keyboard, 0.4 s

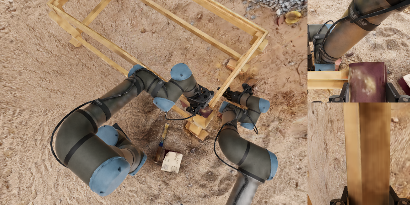R 441 1431 513, -57 64 52, 53 77 -36, 53. L 239 1080 295, 45 85 -28, -63 8 -77, 56. Camera 1554, 0 96 29, 100 0 0

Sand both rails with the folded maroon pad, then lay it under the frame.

R> x41 L> a18 f2 w14 k1 l1 x41
